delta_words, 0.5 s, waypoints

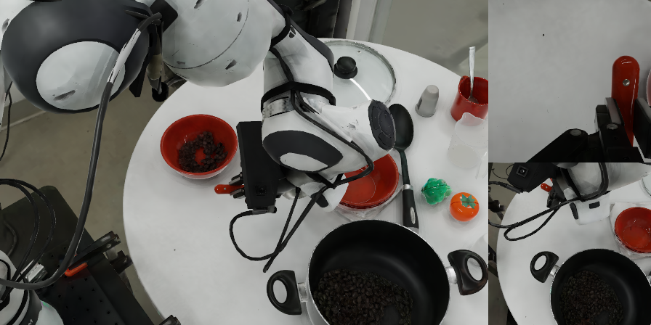R -12 895 598, -59 78 22, -12 -35 93, 15. Camera 1072, 0 81 59, 100 0 0

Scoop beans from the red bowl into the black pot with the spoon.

R left 63 down 53 away 20 tipnear 5 ccw 19 tipright 20 close 15
